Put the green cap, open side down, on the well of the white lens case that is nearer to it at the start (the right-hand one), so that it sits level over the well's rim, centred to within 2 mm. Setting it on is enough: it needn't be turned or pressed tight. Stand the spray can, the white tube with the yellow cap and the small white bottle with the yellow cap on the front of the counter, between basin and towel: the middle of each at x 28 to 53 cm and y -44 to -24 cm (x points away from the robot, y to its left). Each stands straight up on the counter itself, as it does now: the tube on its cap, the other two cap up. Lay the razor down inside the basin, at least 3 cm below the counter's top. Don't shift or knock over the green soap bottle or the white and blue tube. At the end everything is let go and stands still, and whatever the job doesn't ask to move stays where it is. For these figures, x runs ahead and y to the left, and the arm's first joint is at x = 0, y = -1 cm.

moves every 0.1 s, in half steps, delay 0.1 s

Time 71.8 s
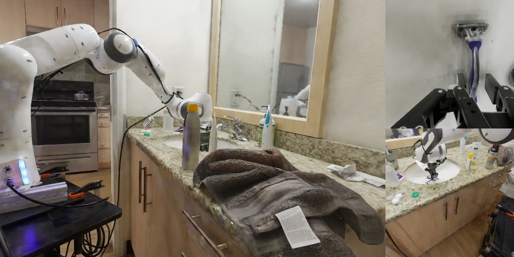C509 R517588531504600503589495545032e423468473

R429438509498488502500
R413442511498484502500
R407448512498482502500
R401432515498478500500
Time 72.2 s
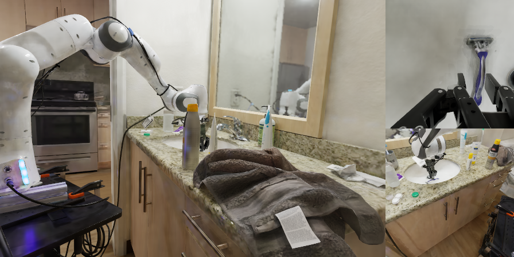C509 R506578534502600502587497549032e417457474

R402416519498476500500
R400398523500474498507
R401388525500472500507
R394388524500472500509
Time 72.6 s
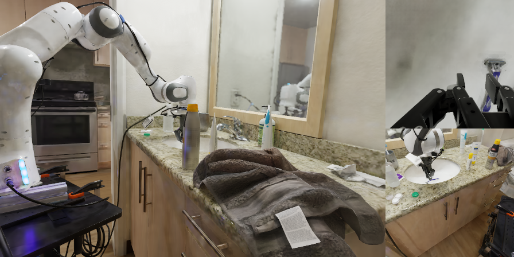C509 R494568539502600501582498557036e409446473

R390394523498472502500
R398412520498474500507
R406430518500476500505
R416444517500478500505
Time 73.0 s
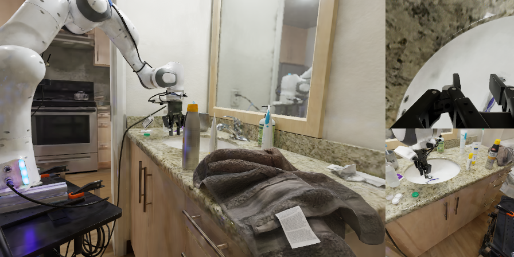C509 R477553544500600501575499566045e400434469

R420456518500482500500
R420462520500482500500
R417466525500484498500
R415472527500486498500
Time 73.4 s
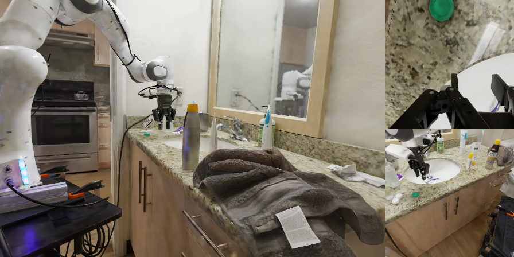C509 R462546547499600499568501573047e393428466

R421478528502488498500
R431482527502490500500
R447484522502494500500
R469488519
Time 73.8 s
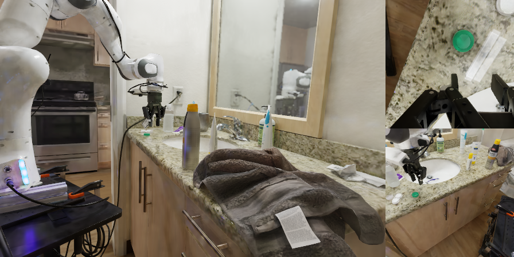C509 R451545549499600499564502577047e389425464

R476492518502498498500
R482496517
R483498519504498497500
R485500519
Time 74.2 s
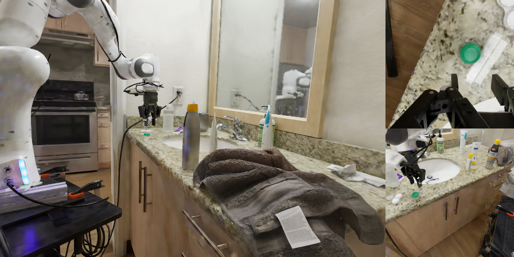C509 R446544550498600498562503578047e387424463

R487498520
R489498522503498495500
R489498524505498495500
R491498524505498495500
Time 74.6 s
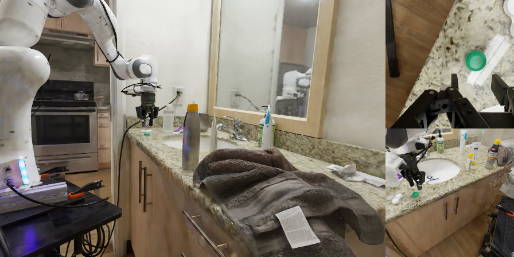C509 R443545550498600497561504579047e386424463

R497496523505500495500
R503494522505500495500
R507492521507500495500
R509492521507500495500
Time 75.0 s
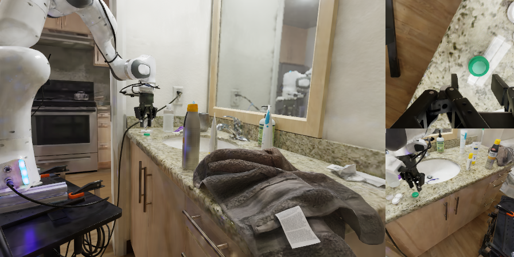C509 R441546550498600497561504579047e386424464

R509492521507502495500
R510492523507502495500
R507494519506500497500
R506498513
R505500507
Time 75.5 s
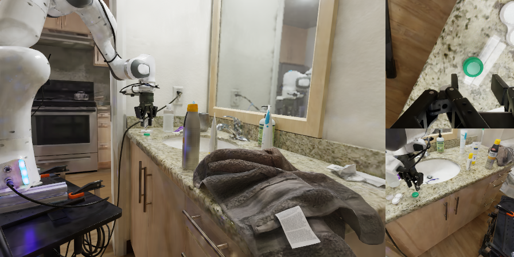C509 R441545552499600499561501579047e386424463

R507500503
R506500501
R504500501
hold
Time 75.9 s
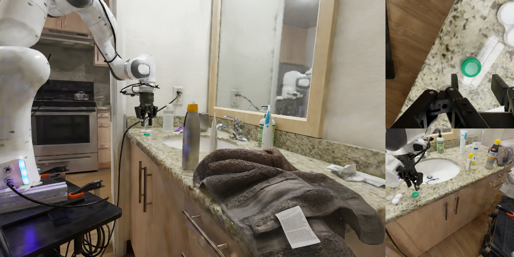C509 R442545553500600500561500579047e386424463

hold
hold
hold
hold
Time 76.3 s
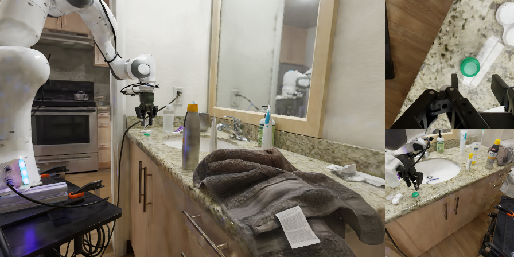C509 R442545553500600500561500579047e386424463

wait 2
R502520498
R504534497
R504544497
R504548499
R505544503
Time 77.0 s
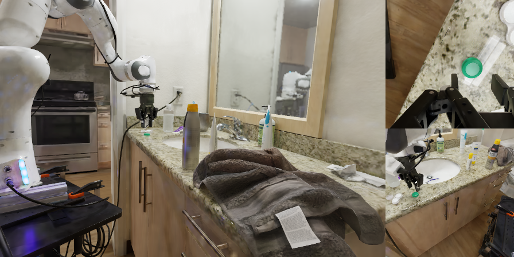C509 R442548552499600499561501579047e387425464

R503538504
R501532506
R501524506
R501524506
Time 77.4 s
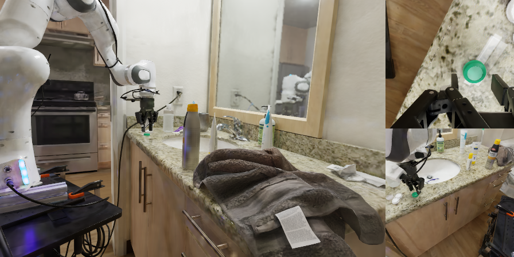C509 R443552552500600498561502579047e387427467

R501524506
R501526506
R501522504
R499516504
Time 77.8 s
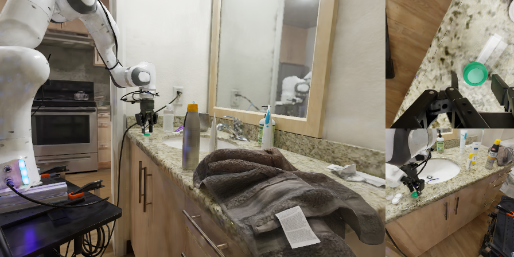C509 R443555552500600498561502579047e388428467

R499512506
R499508506
R499508506
R499508506
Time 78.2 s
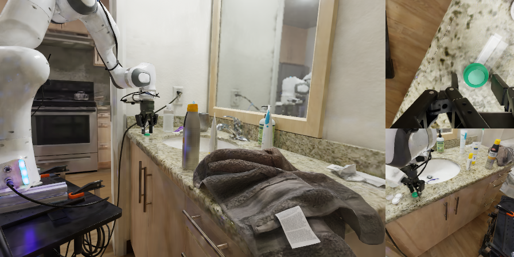C509 R443555552500600498561501579047e388428468

R499508504
R498508502
R498504500
hold
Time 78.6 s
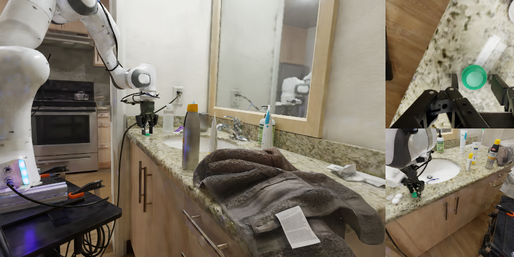C509 R443556553500600499561501579047e388428468

hold
hold
hold
R498498498500500500460
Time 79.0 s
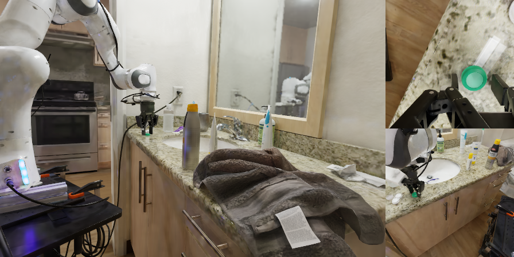C509 R443556553499600500561501579047e388428468

R498498498500500500460
R498498498500500500460
R498498498500500500466
R498498498500500500469
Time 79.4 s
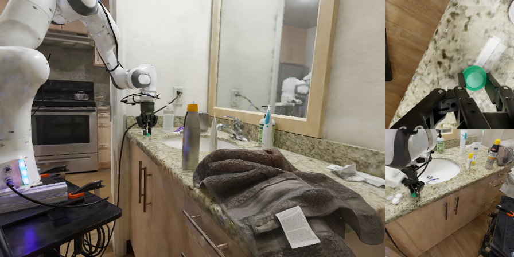C509 R443556553499600500561501579032e388428468

R498498498500500500469
R498498498500500500469
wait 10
R502478500
R502456500
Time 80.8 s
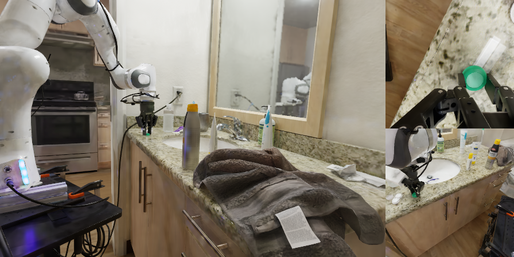C509 R443556553499600500561501580032e388428468

R500444510
R499442518
R496450541
R497462561494502499490
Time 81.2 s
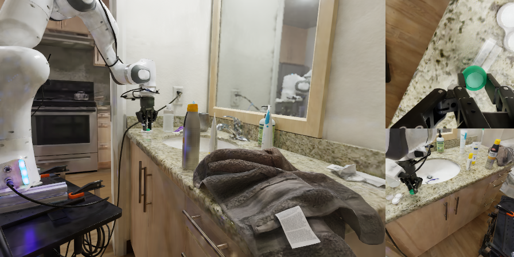C509 R442549555499600502560499580032e387426466

R497478563494502499490
R502494564491504497490
R505510562491504497490
R511518557491504497490
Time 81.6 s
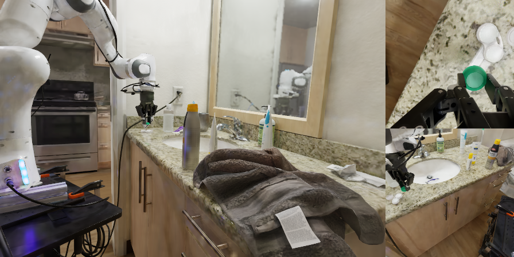C509 R440543563499600503560498580032e387427467

R512520551491504497490
R512518541491504497490
R511520533492504499490
R510522527492504499490
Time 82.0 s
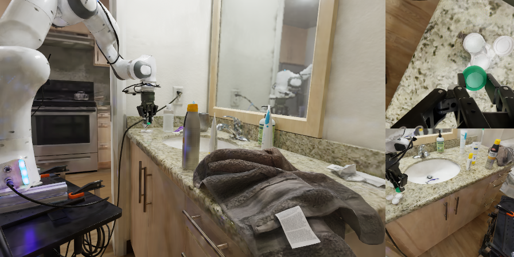C509 R441544569499600503559498580032e387431471

R510526525494504499490
R510528525494504499490
R508528523494506499490
R508526523494506499490
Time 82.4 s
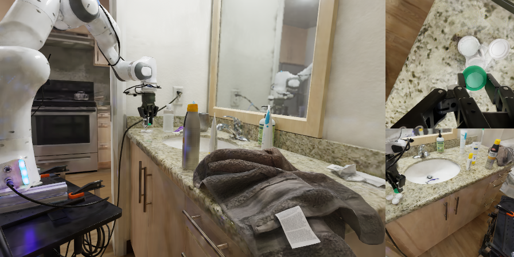C509 R441546571500600502559499581032e388433473

R507520519494506499490
R506516515494504501490
R506514511494504501490
R505512509494504501490
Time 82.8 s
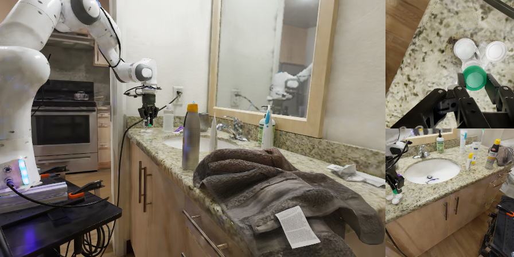C509 R441547572500600502559498580032e388435475

R505512507494504501490
R505512507494504501490
R505512507496504501490
R507508507
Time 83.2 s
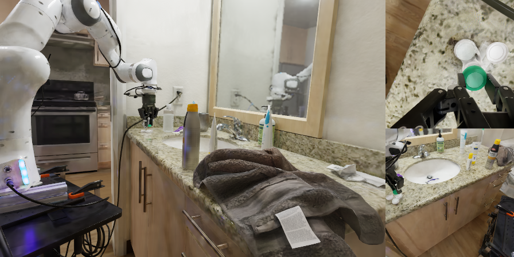C509 R441548572499600500560500580032e388435475

R507504505
R504500501
R502496500
R500496498
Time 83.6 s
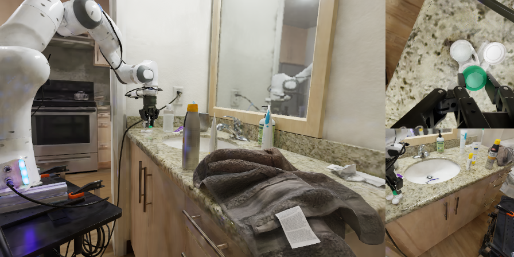C509 R442549574499600500561501579032e389437477

R498496498
R497498496
R497498496
R497498496
R497498496
R497498496
R497498496
R497498496
R499498496
R499498496
R499498496
R499498496
R499498496
R499504494
R501510494
R501516496
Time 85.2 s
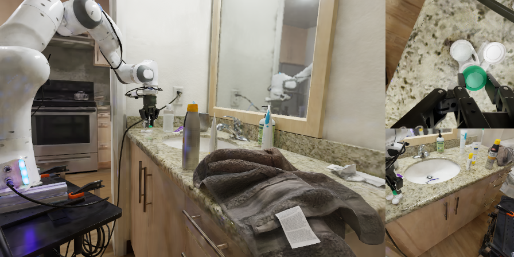C509 R442549573499600500561501579032e389437477

R502520500
R503518504
R503520508
R505522509
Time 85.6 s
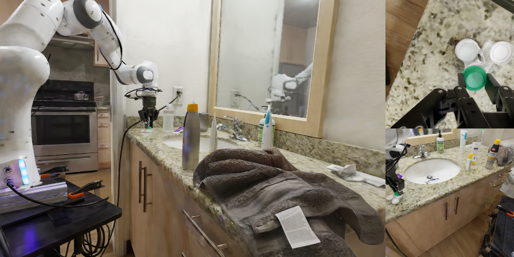C509 R441550572498600498561502579032e389437476

R508524511
R508526513
R510524515
R510520515
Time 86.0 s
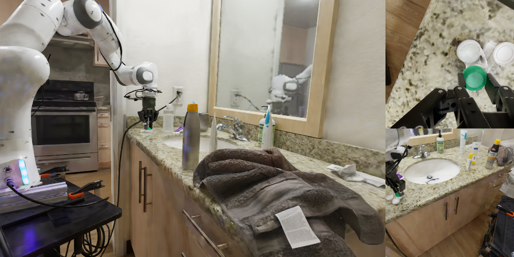C509 R441552571498600498561503579032e389437477

R511518517
R511516517
R511516517
R511516517
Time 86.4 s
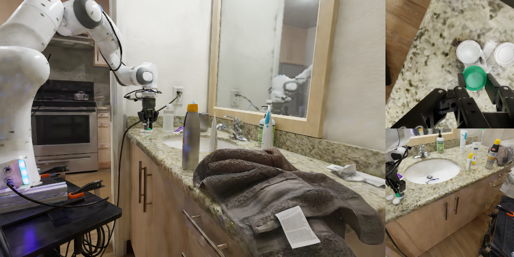C509 R441552571498600498561503579032e389437477

R510516515
R508512511
R505506509
R503500508
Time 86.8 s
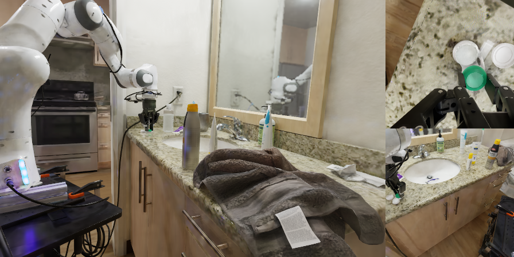C509 R442554572500600499561501579032e389438477

R501496506
R501498504
hold
hold
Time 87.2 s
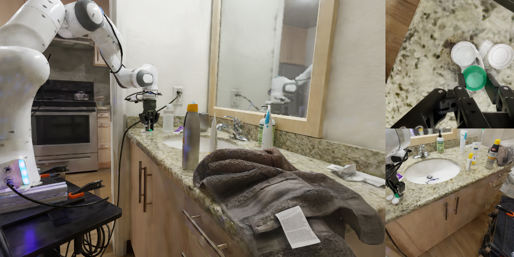C509 R442554573500600500561500579032e389439478

hold
hold
hold
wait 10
R500496500500500500514
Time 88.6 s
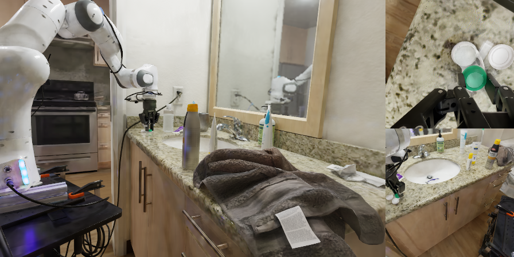C509 R442554573499600500561501579032e390439478

R500496500500500500512
R500496500500500500512
R500496498500500500505
hold
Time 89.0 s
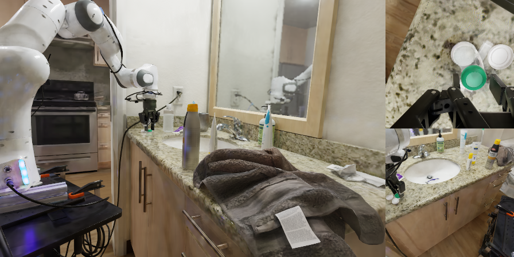C509 R442554573499600500561501579044e390439478

hold
hold
hold
R500466498
R500436498
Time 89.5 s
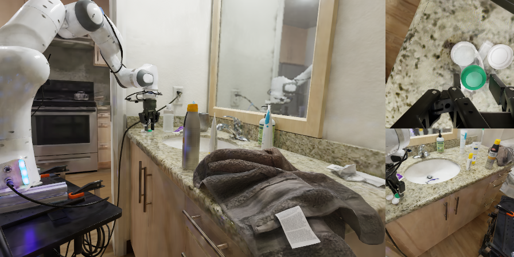C509 R442554573499600500561501579042e389439478

R500406498
R501390496
R503418493
R505452491
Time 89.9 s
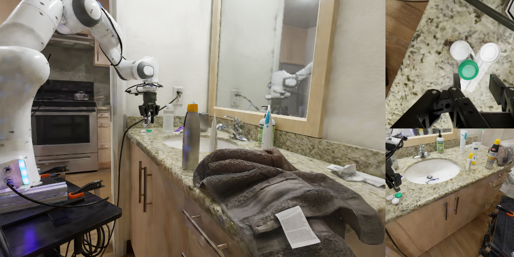C509 R441540574498600501561501579042e389435475

R507486491
R509504491495500495500
R509510491495500495500
R509508493497500494500
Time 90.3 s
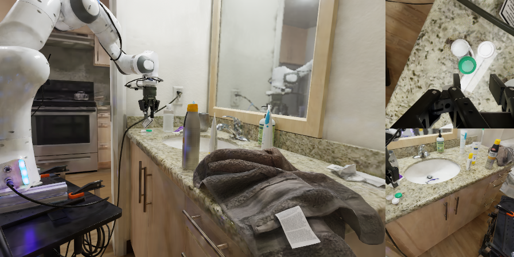C509 R441537574497600501561501579042e389433473

R507506495497500494500
R504504499
hold
R499500504
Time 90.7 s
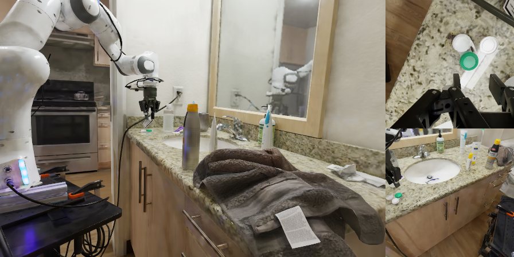C509 R442538572499600499560502580042e389433473

R499500504
R501500504
hold
R503500504
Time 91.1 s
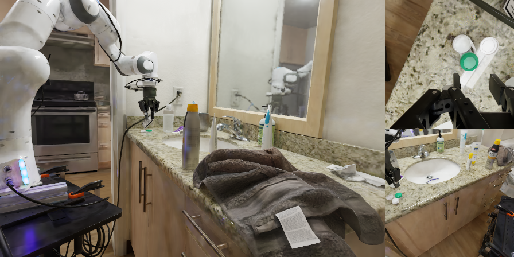C509 R442538573499600499561501580042e388433474

R503500504
hold
hold
hold
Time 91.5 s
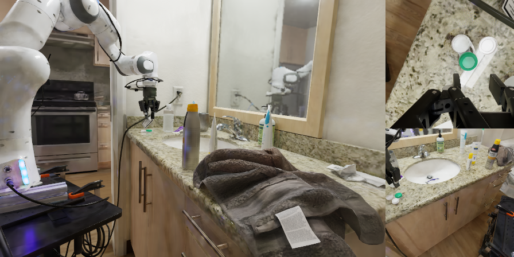C509 R442538573500600499561501579042e388433474

hold
hold
hold
hold
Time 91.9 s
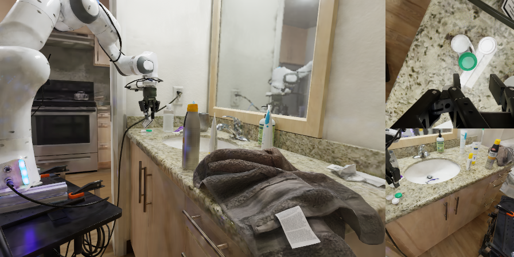C509 R442538573500600499561501579042e388433474

hold
hold
hold
hold
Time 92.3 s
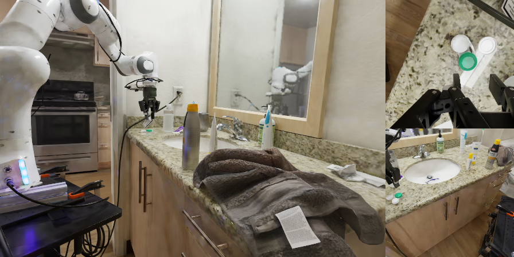C509 R442538573500600499561501579042e388433474

hold
hold
hold
hold
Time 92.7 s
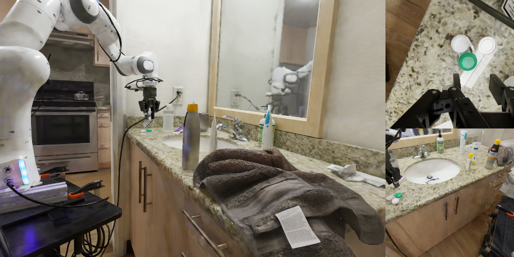C509 R442538573500600499561501579042e388433474

done
